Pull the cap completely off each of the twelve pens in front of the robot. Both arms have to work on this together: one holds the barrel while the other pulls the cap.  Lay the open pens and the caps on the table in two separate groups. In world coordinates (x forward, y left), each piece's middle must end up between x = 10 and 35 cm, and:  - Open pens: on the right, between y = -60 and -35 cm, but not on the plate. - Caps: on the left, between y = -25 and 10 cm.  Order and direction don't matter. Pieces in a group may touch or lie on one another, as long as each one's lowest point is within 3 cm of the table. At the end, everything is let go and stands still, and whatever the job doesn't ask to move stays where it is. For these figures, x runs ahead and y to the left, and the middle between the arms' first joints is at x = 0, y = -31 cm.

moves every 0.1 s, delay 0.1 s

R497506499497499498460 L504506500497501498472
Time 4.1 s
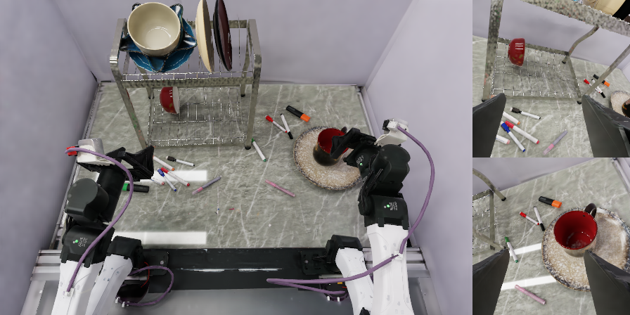C559 R583666365504521598595528490088 L441657351511496599592463488089

R494511499494497495460 L508512501494501495472
R489522497489494491468 L515524501488502490480
R486529496485491487494 L519534503483501486500
R485534495482489484500 L519541504480499484500
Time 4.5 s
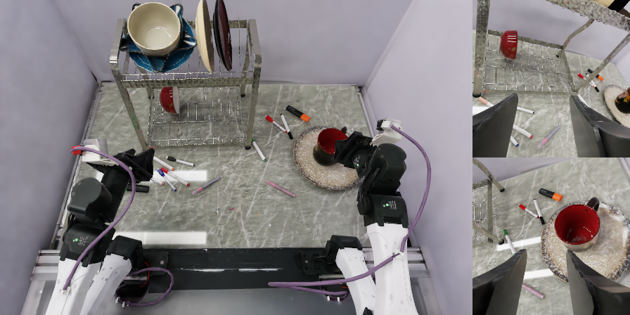C559 R580671365499529596597523494045 L446661351517502598589457485061

R485536494482489483500 L518543504478497483500
R485534494483487483500 L517542503478496482500
R486532493484487483500 L516540503479495482500
R487531493485485484500 L517539503479495481500
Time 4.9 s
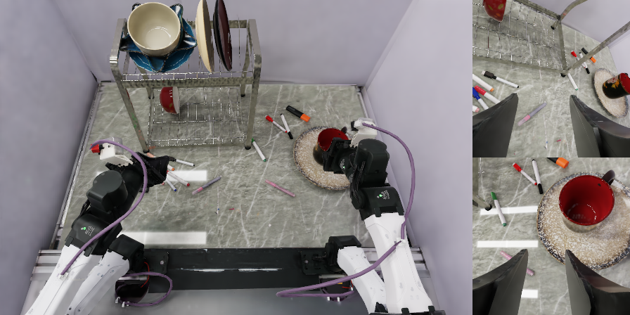C559 R574681363492545589599510504045 L452673352520519596583444494061

R486532493485484484500 L519539502479495481500
R485532493486482485500 L521538502479494481500
R483532493486481486500 L522537501479494481500
R483533493486480488500 L522536502479493482500
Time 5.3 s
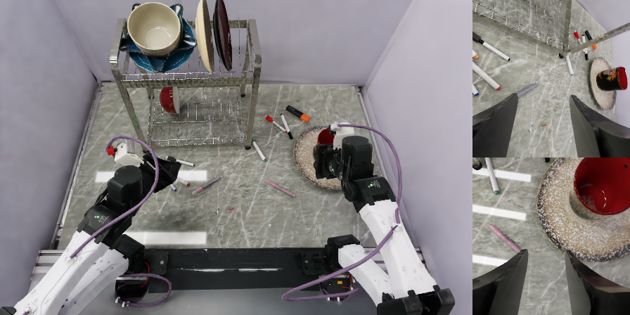C559 R569693362485562577597496522045 L460688352524540589572431511061

R482535492486478489500 L521535502479493482500
R481536491487477491500 L523534502479493482500
R479536490487475492500 L525533502480493481500
R478536490488474493500 L528530502481493480500
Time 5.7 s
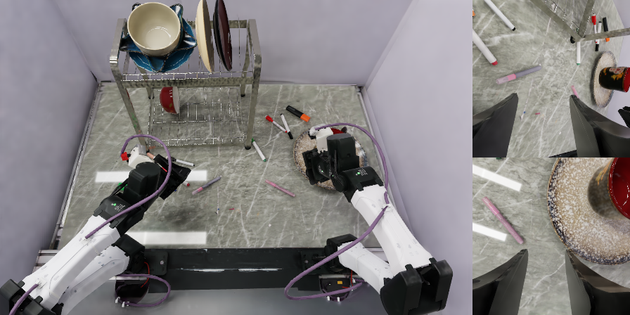C559 R564704360478575563590491542045 L465701353524558578562429534061

R478536491488473494500 L530528503481493480500
R478536490489472496500 L523515503488495484500
R477535492490472498500 L516501503495496487500
R477532493493472500500 L510491503501498491500
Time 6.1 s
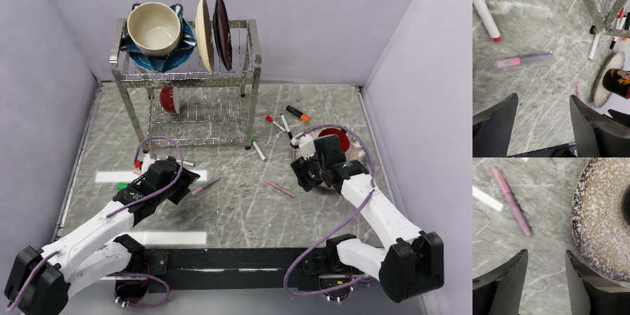C559 R559715357470584545577493564045 L471711353526569568551431551061

R478528495494474501500 L507490503502499493500
R481522496496478502500 L505492502502500495500
R484517498498482503500 L504492501502500496500
R487514499499486503500 L503494501502500497500
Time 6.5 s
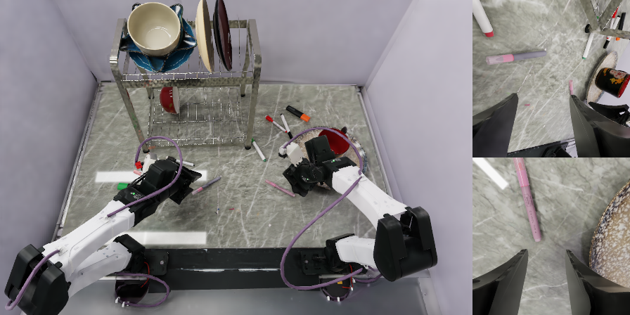C559 R556724356463588531562498578045 L472710353529567568548428551061

R489512498500489503500 L502495501
R491511498500491503500 L501498500
R491510497499492503500
R492510497499493503500
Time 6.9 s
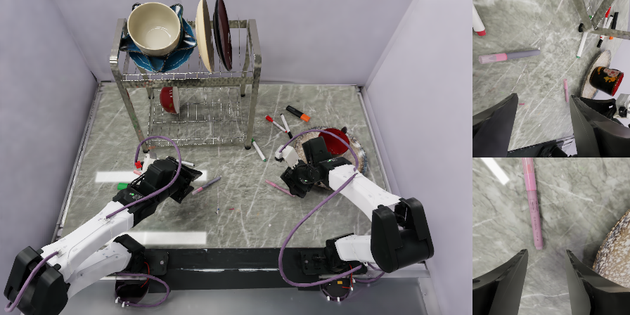C559 R554727356460587528556499583045 L473709353530566569546426550061

R492510497499493503500
R493509497499494503500
R493506497499495503500
R494503498499496502500
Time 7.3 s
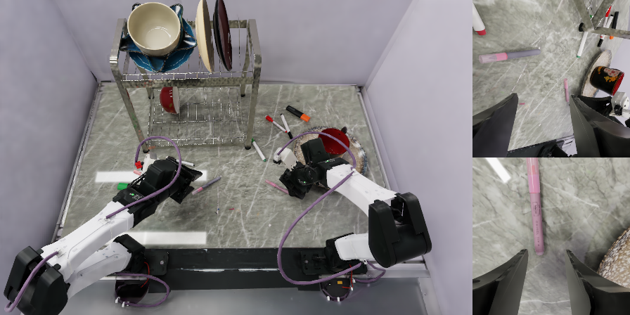C559 R554729356459587526553500585045 L473709353530566569546427550061

R495502497499497502500
R495501497499498502500
R495501497499498502500
R495501497499498502500
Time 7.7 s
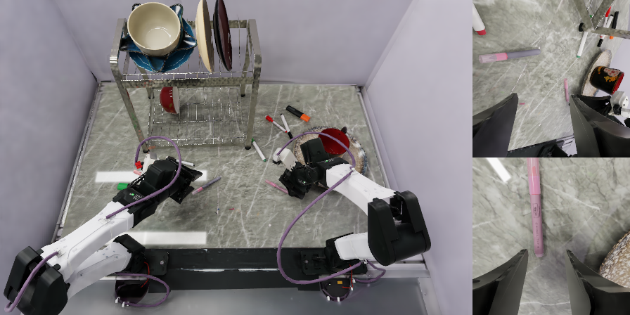C559 R553730356459587526552500585045 L473709353530566569546427550061

R496501497499498502500
R497501497
R498501498
R499501498
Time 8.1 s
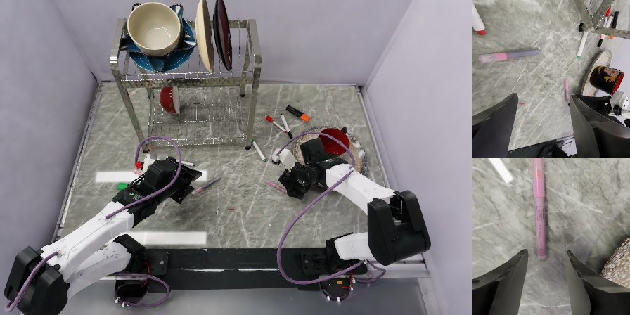C559 R552730355457587524551501586045 L473709353530566569546427550061

hold
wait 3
R498503499
R495506498
R495509498
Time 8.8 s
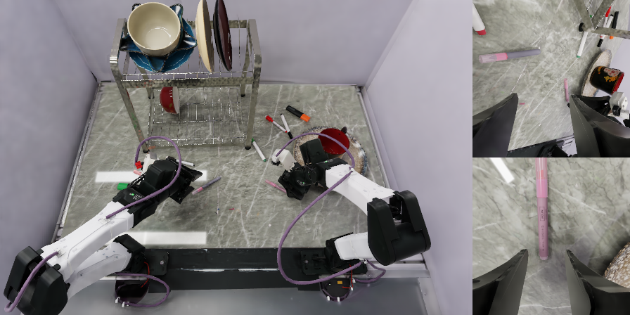C559 R552731355456587524550502587045 L473709353530566569546427550061

R497510499
R500510501
R501509502501503500500
R501508503501503500500
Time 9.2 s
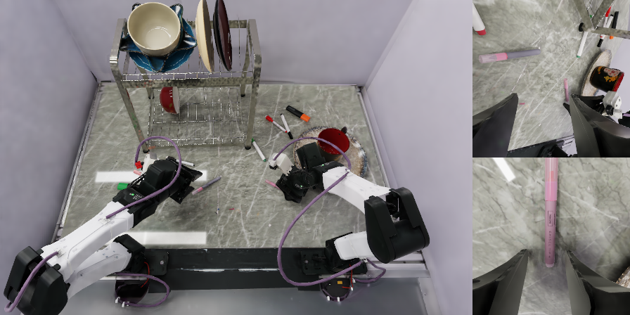C559 R551734353456587522549502587045 L473709353530566569546427550061

R501508503
R501506503
R501505502
R502505500
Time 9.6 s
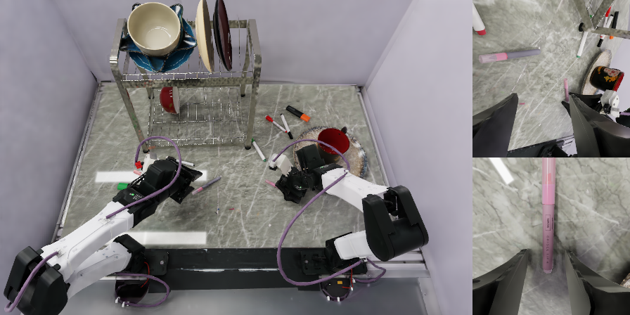C559 R550735354455586525549500587045 L473709353530566569546427550061

R503505498498503499500
R503505497498502499500
R503505497498502498500
R503505497498502498500
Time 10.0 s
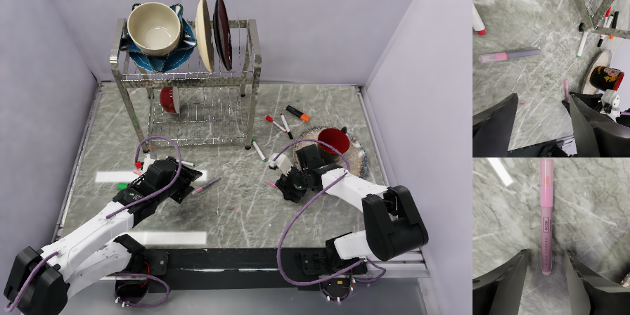C559 R550735355455586525549500587045 L473709353530566569546427550061

R504505497498502498500
R504505497498502498500
R504505496498501498500
R504505496498501498500
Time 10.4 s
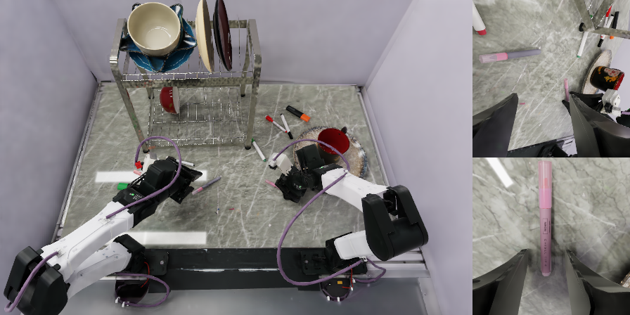C559 R550735355455585526550500587045 L473709353530566569546427550061

R504505496498501498500
R504505496498501498500
R504505496498501498500
R504505495498501498460 L505500501
R504505495498501498460 L510501502501500499500
R505505495497501498469 L522502505503500498500
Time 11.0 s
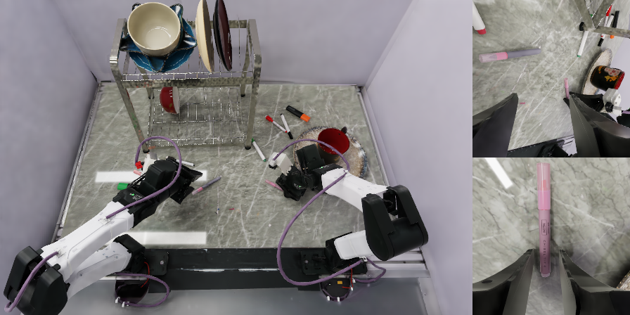C559 R550735356455585527550500586021 L474709353531566569547427550061

R504505493496500498491 L530502509505498497500
R504505493497500498491 L537501513507497495500
R504505493497500498491 L540498517508495494500
R504494494497500498491 L540494520509494492500
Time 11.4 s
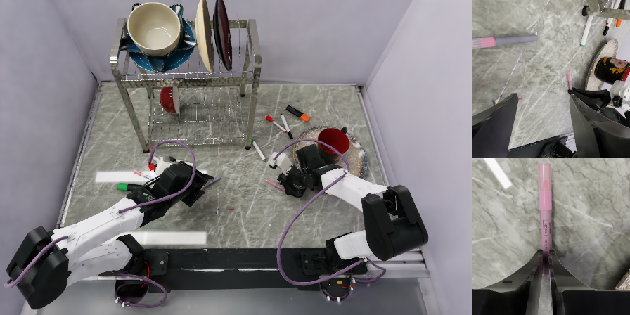C559 R550735356455585527550500586010 L485713351534566567549427547061

R503484495497500498491 L542491521510494491500
R501472495493504501491 L545485523511494490500
R498460498490508504491 L548480525512494488500
R489452503490512508491 L550477526513494488500
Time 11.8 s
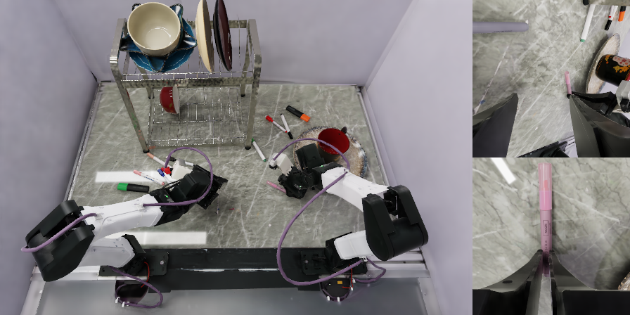C559 R551733353457588520552506585010 L496718353534563569547425546061

R480448509490514512491 L550478525513495487500
R469455508489516514491 L549480524512495488500
R464463506489515514491 L546481523511495488500
R468474504491512512491 L536480521510495490500
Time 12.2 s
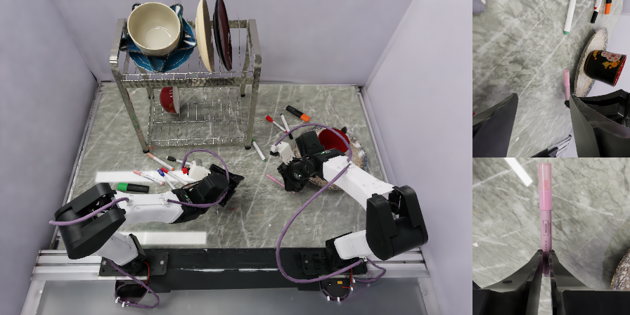C559 R545724355454587518563518575010 L509718356537557573542419541061

R477479503495507510491 L530481521509495490500
R485479506499504508491 L525482520508496491500
R489479509502502507491 L525485519507496492500
R490479510503501506491 L523487517507497493500
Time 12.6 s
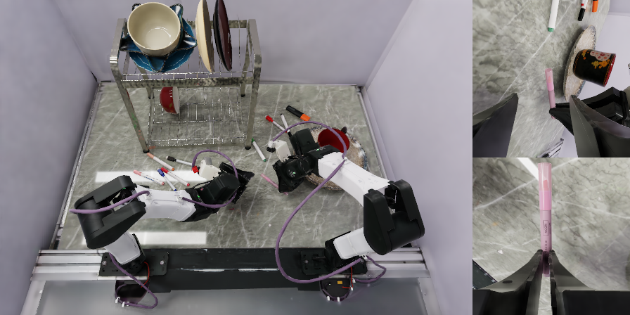C559 R542724353452587514568526569010 L516718359539552576538416538061

R490479511504500506491 L521487515506497494500
R490479511505499506491 L517487515506497494500
R492481510505499505491 L515488515505497495500
R495488506503499503491 L514489515504498495500
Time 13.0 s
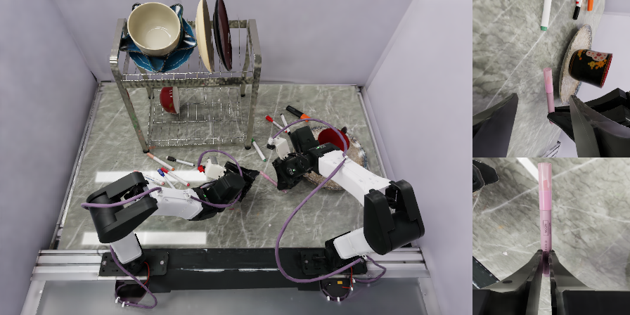C559 R540720355449585516567527569010 L520718361539549578536414536061

R498492503 L513491515504498496500
R500495501 L512491515504498496500
R501497501 L510490513504498496500
R501498500 L508489511504498496500
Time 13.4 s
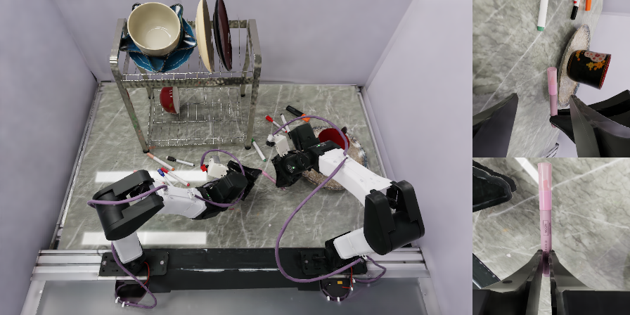C559 R539719356448584516566528570010 L522719362540549578535414536061

L508488510504498496500
L507488510503498496500
L506489511503498497500
L505491509503498497500
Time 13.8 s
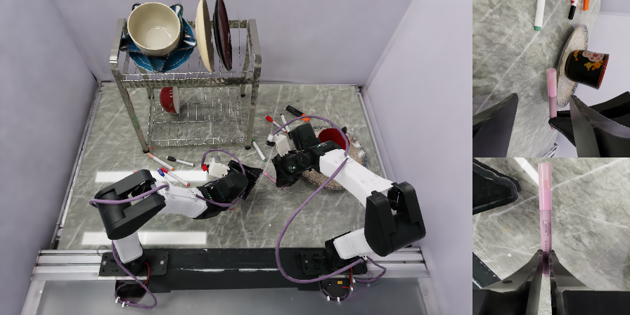C559 R539718356448584516566527570010 L523717363540547579533413535061

L503494506
L500498503
L499500502
hold
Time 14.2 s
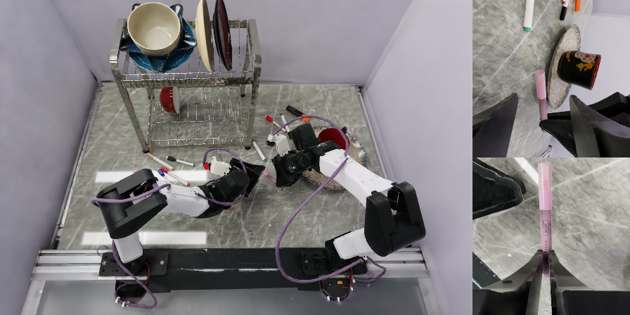C559 R539718356448584516566527570010 L524716364540544580531411534061

hold
hold
L506507507498499499500
L512515513497497498500
L514516515497498498500
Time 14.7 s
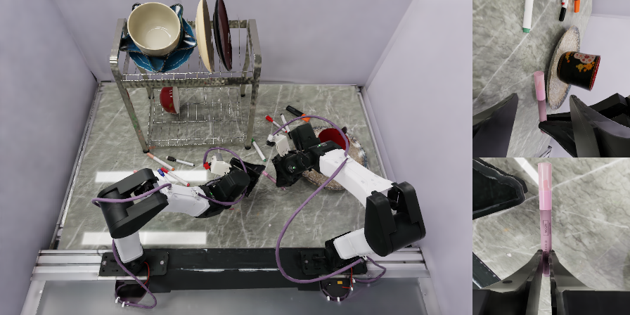C559 R539718356448584516566527570010 L526717366540545580531411534061

L512514512497498498500
L507505507499499498460
L507499505499500497460
L504499502499500498460
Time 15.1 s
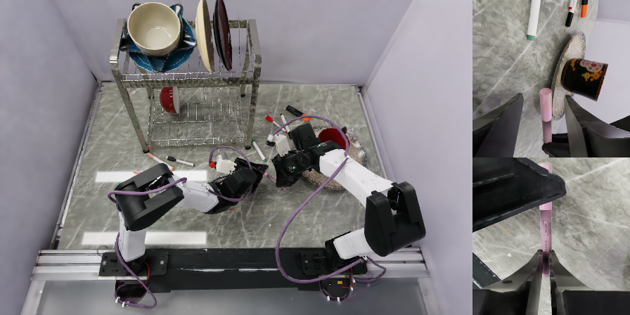C559 R539718356448584516566527570010 L528721369538546580531412536036

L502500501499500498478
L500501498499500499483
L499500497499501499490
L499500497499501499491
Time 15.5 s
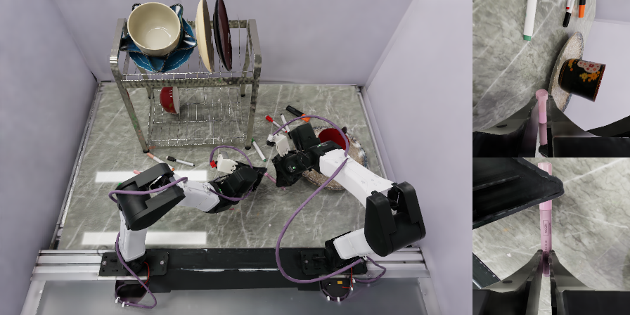C559 R539718356448584517566527570010 L529721370538546580530412536011

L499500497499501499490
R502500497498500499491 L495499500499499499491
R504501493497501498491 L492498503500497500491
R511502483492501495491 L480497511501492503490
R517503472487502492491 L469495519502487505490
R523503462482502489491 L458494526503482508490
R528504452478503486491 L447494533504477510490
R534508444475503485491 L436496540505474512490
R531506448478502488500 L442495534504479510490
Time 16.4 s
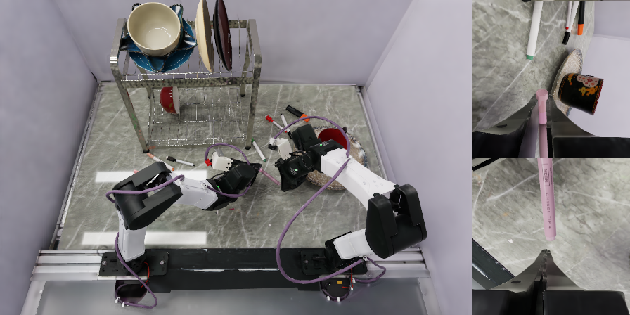C559 R545719347456590505569530566000 L519721378522545586529412538011

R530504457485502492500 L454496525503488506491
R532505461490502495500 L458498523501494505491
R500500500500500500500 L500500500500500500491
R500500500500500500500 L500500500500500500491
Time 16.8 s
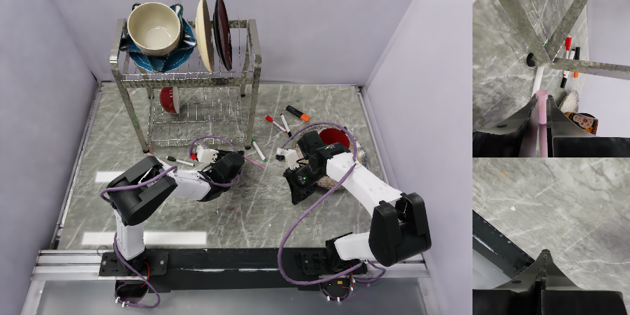C559 R552718338461592499573532561000 L505721388508544589527413541011

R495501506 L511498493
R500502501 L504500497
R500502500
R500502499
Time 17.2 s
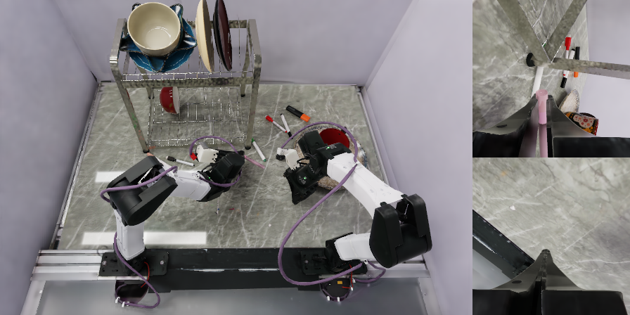C559 R551718340460592500571531563000 L509720386511544589528412539011

R495500499500502500540 L498499493497503501491
R491498499502503500540 L497498487495506502491
R480492500507505501540 L494496474490512505491
R470487500511507502522 L491493461486518507491
R463484501514509503518 L488492451484523509491
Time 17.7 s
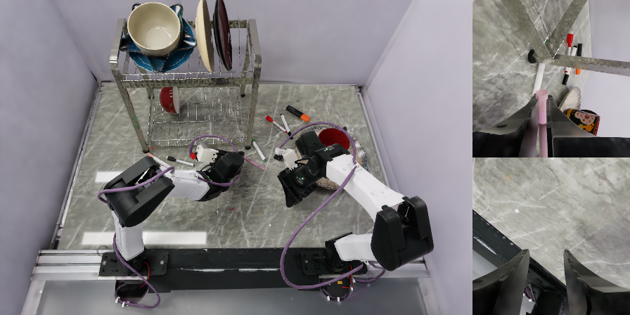C559 R546715339460591505571528564050 L509718383515547587531414541011

R461485502514512503510 L487497446483526510491
R461487504514515503500 L487506443482528511491
R462487505514516503500 L487513441482529512491
R461485508515517504500 L486514439483531511491
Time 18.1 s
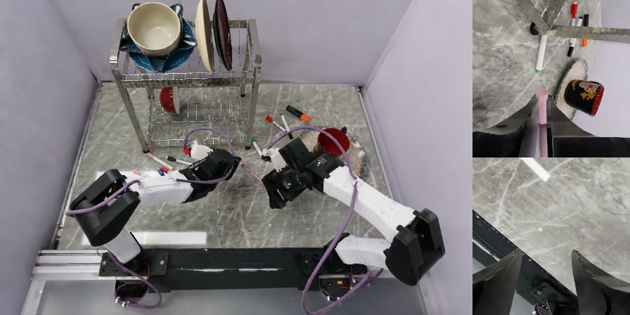C559 R535710337458589518573522565060 L506711373529555578541419542011

R461483510516517505500 L486511438484532510491
R459479513518517507500 L489511451487525508491
R459477515518516508500 L493512465490517506491
R467479517516514508500 L495515475493511505491
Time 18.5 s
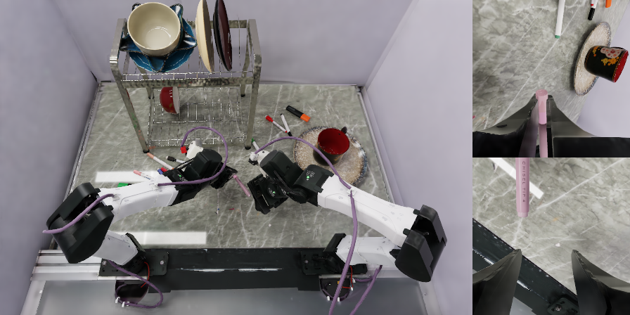C559 R524708335458585532577515562060 L504710361542564565554426539011

R470484517514513507500 L495515481494508504490
R474490516512512506500 L495513484495506503490
R474491513511511506500 L495512486496505503490
R475491512510509506500 L495509489497504503490
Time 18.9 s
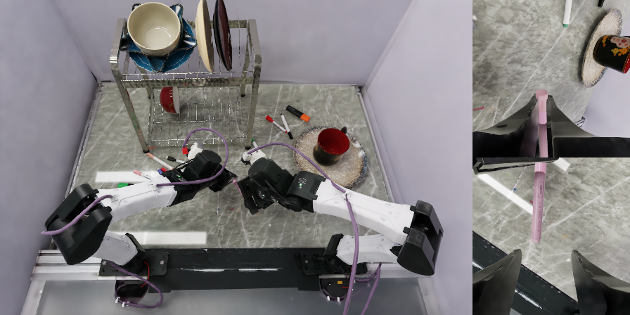C559 R517705336458579544581511558060 L503712358544567560558428538011

R478490512509508506500 L497503494
R482494512508507506500 L500498498
R486498511506506505500 L500497500
R489501510505506505500
